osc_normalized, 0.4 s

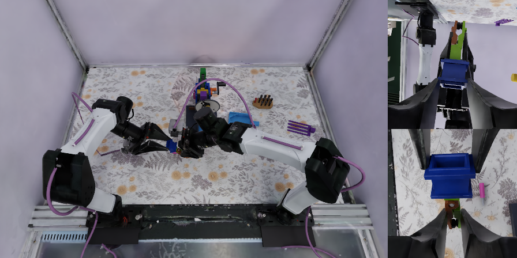R 194 59 155, 7 79 -61, 100 -10 -2, 18. L 199 117 201, -18 -75 -64, 98 -15 -9, 35. Camera -192 20 958, 51 0 -86, -1 -100 0

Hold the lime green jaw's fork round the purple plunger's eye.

[0.004, 0.001, 0.004, 0.004, -0.005, 0.002, 0.86, 0.015, 0.000, -0.003, -0.029, 0.011, -0.029, 0.44]
